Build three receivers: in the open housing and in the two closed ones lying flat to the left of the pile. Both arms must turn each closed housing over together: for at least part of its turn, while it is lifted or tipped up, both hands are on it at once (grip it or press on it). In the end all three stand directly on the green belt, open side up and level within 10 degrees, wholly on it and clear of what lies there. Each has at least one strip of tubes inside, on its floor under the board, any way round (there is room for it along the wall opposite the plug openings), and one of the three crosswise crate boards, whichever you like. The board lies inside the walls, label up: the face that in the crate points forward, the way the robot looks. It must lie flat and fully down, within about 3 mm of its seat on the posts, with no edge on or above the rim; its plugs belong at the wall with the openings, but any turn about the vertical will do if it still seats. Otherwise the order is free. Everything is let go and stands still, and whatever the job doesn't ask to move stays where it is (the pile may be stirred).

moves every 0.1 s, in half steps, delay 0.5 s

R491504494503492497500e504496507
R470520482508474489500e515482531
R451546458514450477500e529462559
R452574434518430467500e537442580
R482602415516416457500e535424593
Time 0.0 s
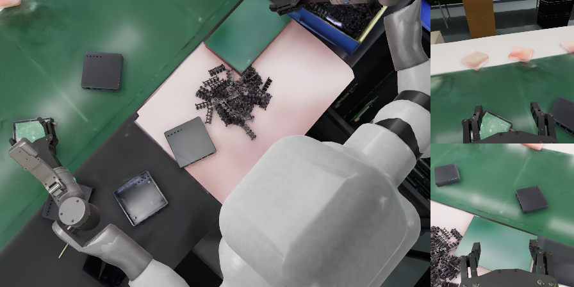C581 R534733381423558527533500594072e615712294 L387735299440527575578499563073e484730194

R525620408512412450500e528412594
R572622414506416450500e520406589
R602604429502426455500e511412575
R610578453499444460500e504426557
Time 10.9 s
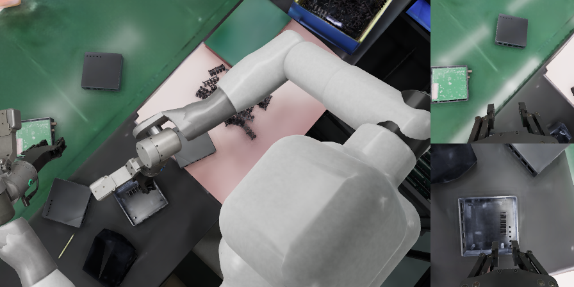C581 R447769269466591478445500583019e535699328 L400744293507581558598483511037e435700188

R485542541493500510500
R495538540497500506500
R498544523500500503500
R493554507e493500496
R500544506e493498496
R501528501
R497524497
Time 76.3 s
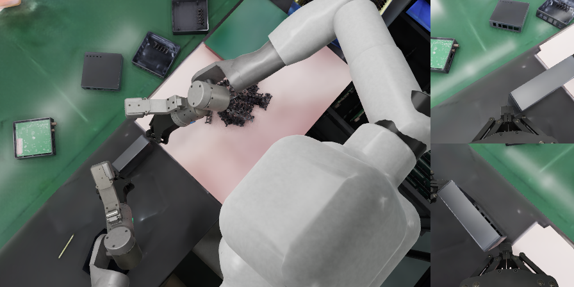C581 R454768299431571487487504599000e562689346 L433766274468560574594510533000e438684160

R533514460 L546516475
R532524459486498489500 L542526477490502487500
R536534457478498479500 L546534472481502476500
R529524464483496483500 L542524480486504480500
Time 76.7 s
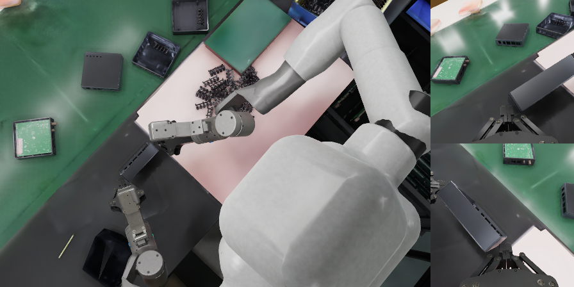C581 R460769294421561497487488599000e566692345 L438768269461545580592519535000e441686158

R522530471481498485500 L534528485486502480500
R526546467476500476500 L538546481478502473500
R522552471473498471500 L532548487477502469500
R511548477473498474500 L523544494478502471500
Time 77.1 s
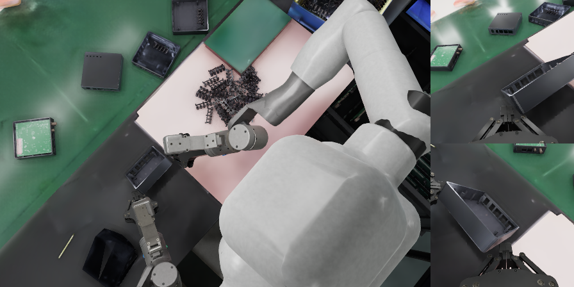C581 R468775286426567492487497599000e568695343 L446774262464553577593514533000e442687157

R510524501484500488500 L500520494490502485500
R514504520 L483498489
R517472522 L479470485
R513450518 L483450486
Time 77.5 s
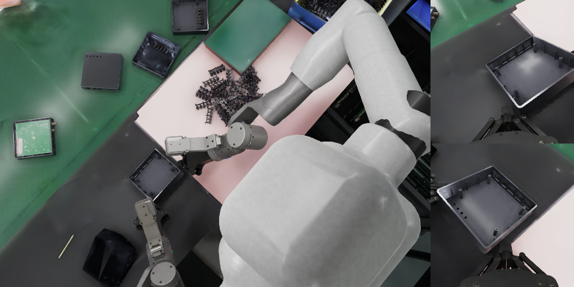C581 R474785280441578478487518598000e568696343 L453785256478573565595500532000e442685156

R506422511 L489422495
R503406511 L491406494
R499436507 L492436500
R494476506 L497478503
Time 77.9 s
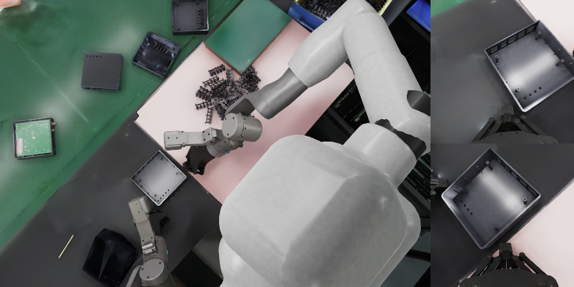C581 R477785282444579475488523597000e569694344 L451785253482575563595497532000e441681155

hold
hold
hold
R503500508e507498501
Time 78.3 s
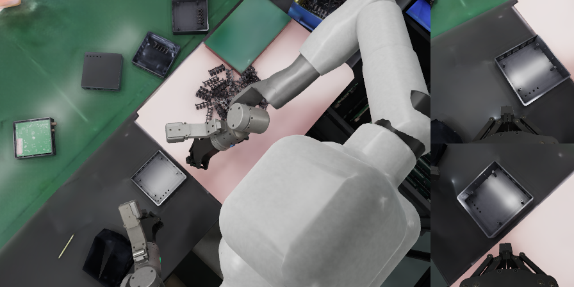C581 R478770284443578474488523597000e574688347 L450770252481575564595497531000e441671151

R510504524503504506500e525496500
R523506545503510511500e554492496
R543510559504512513500e578484495
R562508571507512515500e595474489
R580502572510508518500e606460483
R600498566513502518500e609446477
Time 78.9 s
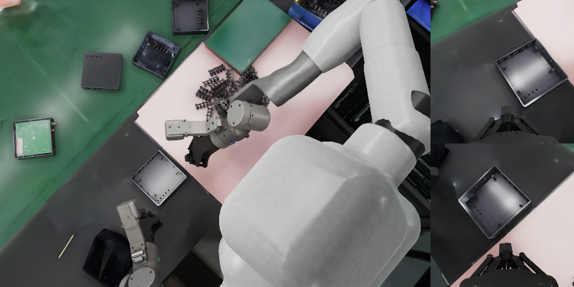C581 R479770288440577477489521597000e580686347 L450770252481575564595497531000e442670150

R613490553514496514500e603432472
R624484536516490510500e593420467
R625476518516484510500e579412468
R623474500514480505500e562410468
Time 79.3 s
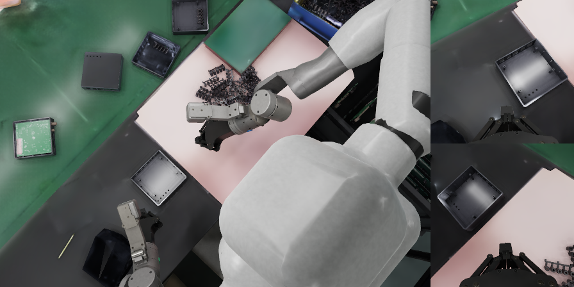C581 R491770302428568486492512599000e596679344 L450770252481575564595497531000e442670150

R616476484510478501500e546414470
R599476476507478498500e531426474
R576482479504482499500e519442480
R546488484501488499500e508464489
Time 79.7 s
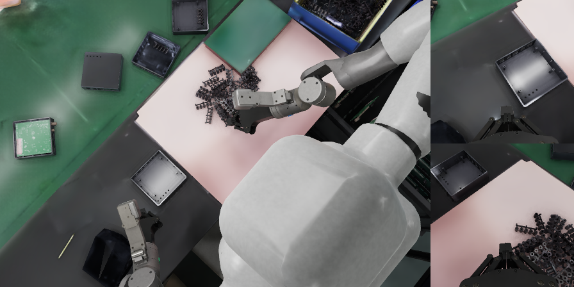C581 R511766309423563487484500599000e612666339 L450770252481575564595497531000e442670150

R521496493e501484496
R504498496
R501500496
hold
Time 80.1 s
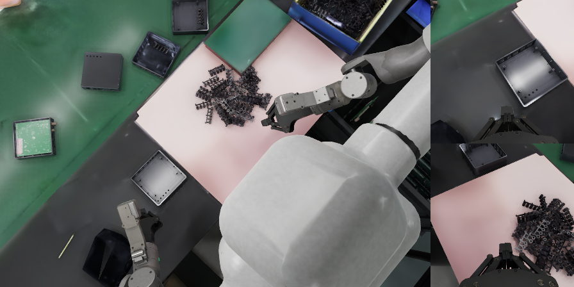C581 R531761305425563480469493595000e620653334 L450770252481575564595497531000e442670150

hold
R534522508506496491500e501492499
R626574536522486466500e501472493
R747618575540474436500e501448487
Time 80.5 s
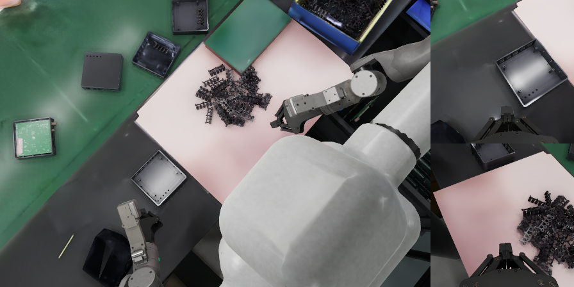C581 R533761305426564478467494594000e621648333 L450770252481575564595497531000e442670150

R841610608548464416500e497434486
R725556570527478446500e497458492
R727516573523478447500e491458494
R764494589527468437500e486452495
R733480584523476444500e487458496
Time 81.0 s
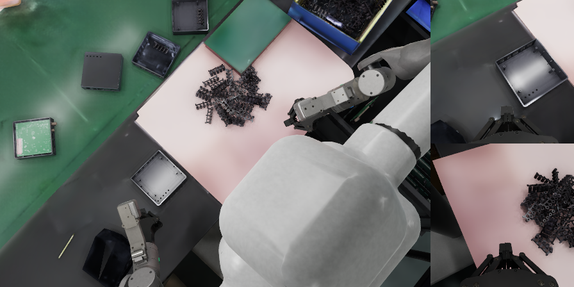C581 R567777315452586485450487586000e621643332 L450770252481575564595497531000e442670150

R594484530508490477500e493484499
R521496504503498494500
hold
hold
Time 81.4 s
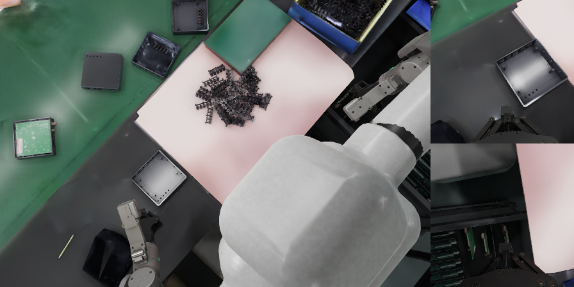C581 R617780332493600498431496572000e619635331 L450770252481575564595497531000e442670150

hold
hold
R504530501500502500530 L515504525496502493514
R507560501500502500530 L530508549493502485508
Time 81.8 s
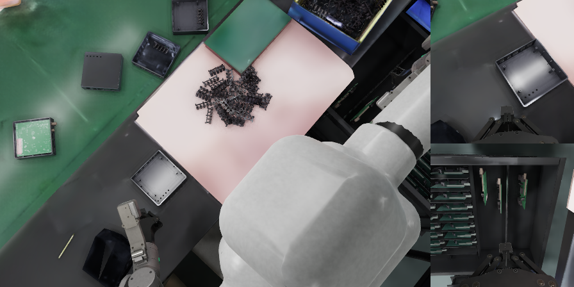C581 R624779335499600501429499570000e619634331 L450770252481575564595497531000e441672151

R506560500499502499523 L528502555496502487506
R506558503499502499506 L528502552496504493506
R507564504 L535504556497506494507
R507562501500502500500 L536502560497506494500
R504562501 L539502557496508496508
R504566501 L542498560496510499507
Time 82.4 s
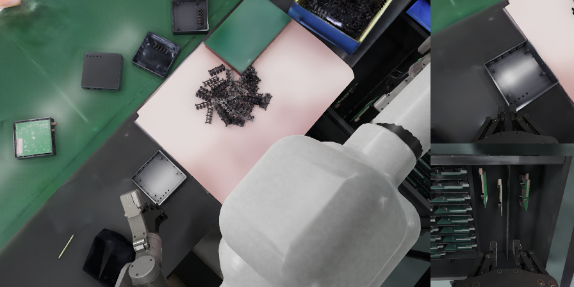C581 R625787334500600500429499571029e619641333 L455772259489579561595490530007e440677155

R503564500500502500500 L540498556496508499505
R504562499 L543496556497510497508
R503566500 L546496556496512499507
R501562499 L543494553494510500505
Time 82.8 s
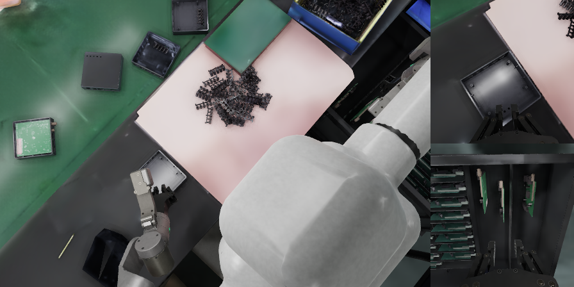C581 R626801335500600500430500572029e619655335 L464773271495582557596488525018e438688165

R501562499 L545492552496512501508
R501566499 L546490553494516503508
R500564500 L546492550493516502505
R500566500 L545490549493520504500
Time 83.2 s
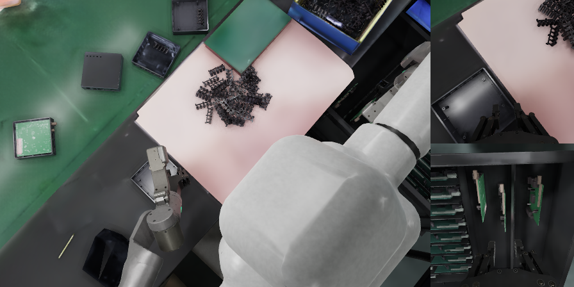C581 R627813335500600500431500572029e618666335 L472773280500584555597488519026e437697176

R500570500 L545490546492524509500
R499560499 L539490540492522509500
R500548500 L527492529492524511500
R501544501 L519494521489530517500
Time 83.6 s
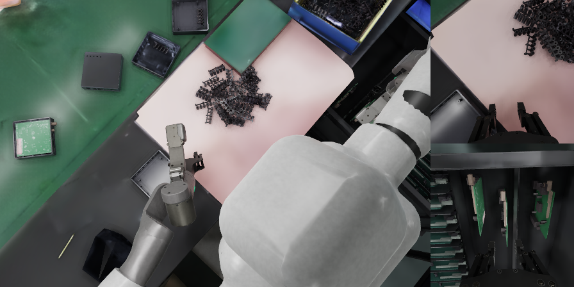C581 R627825335500600500431500572029e615680333 L482772290505586550599489510034e438704190

R500528500500500500471 L510496513495518511500
R500508500500500500471 L500498508e493488518
R501500501500500500482 L496502499e492490506
R501500501500500500487 L494502497
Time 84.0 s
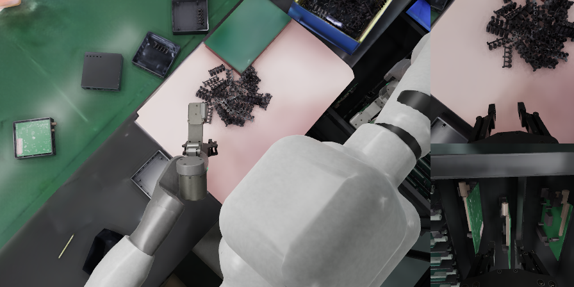C581 R627839335500600500431500572029e611692329 L491770298507590542599497490034e440706205

R501500501500502500487
R499500501500502500487
hold
hold
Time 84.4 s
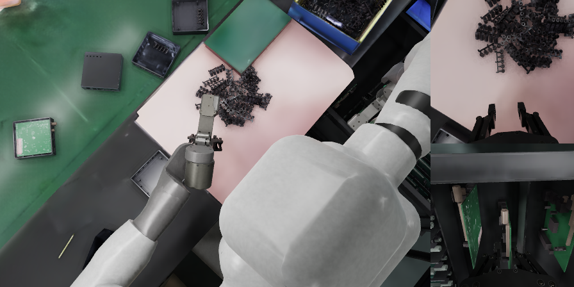C581 R627841335500600500431500572014e610696327 L492769299506591541599500485034e439705210

hold
hold
R500470500
R500440500
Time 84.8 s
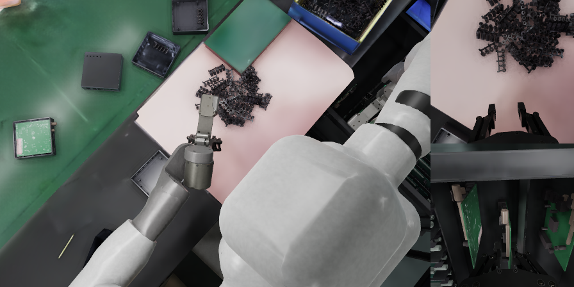C581 R627840335500600500431500572014e611693329 L491770299506591541599500486034e439705211

R501436504
R499436501 Le487482513
R497434500 Le485478516
R500438503 L496498501
R499464501
R500472500
R500468500
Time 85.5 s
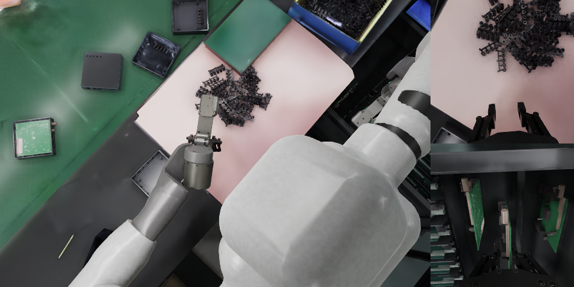C581 R627829335500600500431500573014e614684332 L492770299506591541599499486034e439704211

R503468503 Le490482513
R501474501 Le490482513
R500480500
R501484501
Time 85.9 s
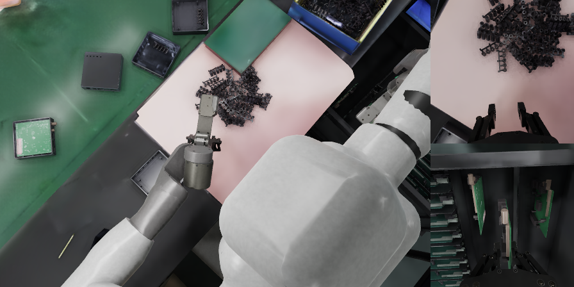C581 R627819335499600500431500573014e617673335 L491770299506591541599500486034e437702212

R501488501
R501488501
R500488500
R501488501
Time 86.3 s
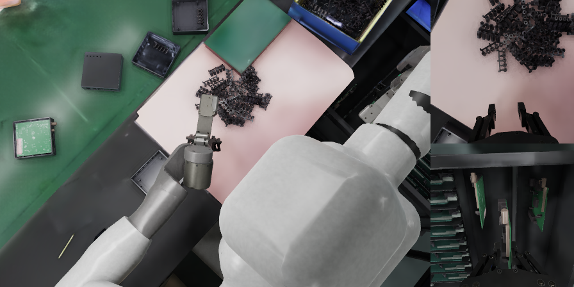C581 R627814335500600500431500573014e618668335 L491770299505591541599501486034e436700213

R501490501 Le494488509
R500494503 Le494490509
hold
hold
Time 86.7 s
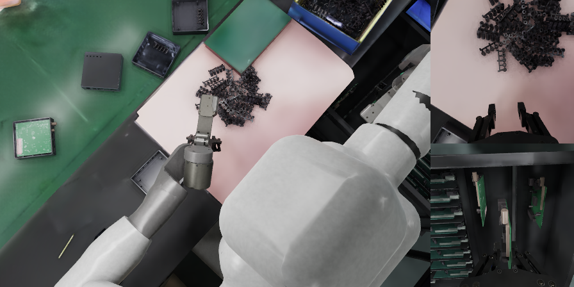C581 R627812335500600500431500573014e618666336 L491770299506591541599500486034e436700213

hold
hold
hold
hold
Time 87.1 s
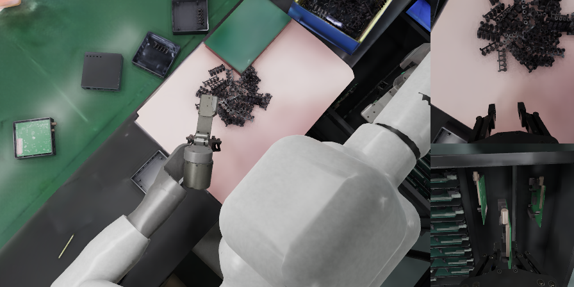C581 R627811335500600500431500573014e618662336 L491770299506591541599500486034e436699215

hold
R503470503493502496490 L505516521
R503440506486504492490 L506530542
R500434514487506493490 L504532545
R493436513489506495490 L502534544
R493432510486506495490 L504538548
R490436510487506496490 L505536544
R486436512490506496490 L502534521
R480432509487506496490 L499536504
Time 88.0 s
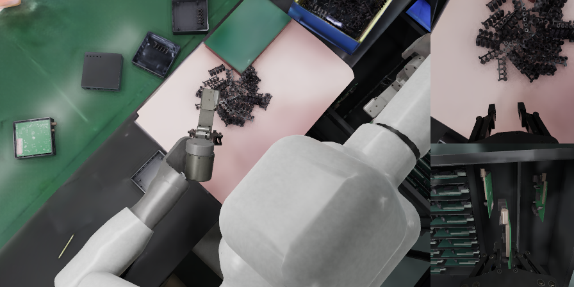C581 R628802336505600492433509574014e619656335 L492774305506591541599500485034e438700219

R482438510489506497490 L499534496
R472442512492506500490 L500526500
R465440508492506500490 L500520503
R465444510492506500490 L500516503
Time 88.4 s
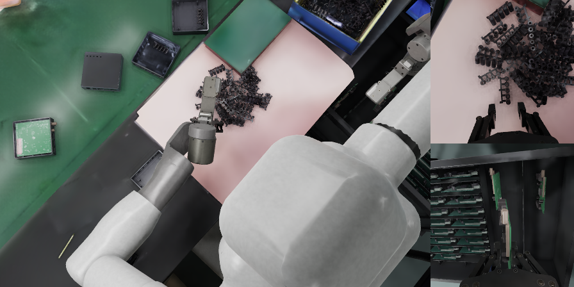C581 R627788337509598482437520575014e620645333 L493780314506591542599500485034e442702225

R458452509494504503490 L502512507
R446454509497504503490 L503508511
R446460506497504503490 L502506513
R442468508500504506490 L497506506497500500466
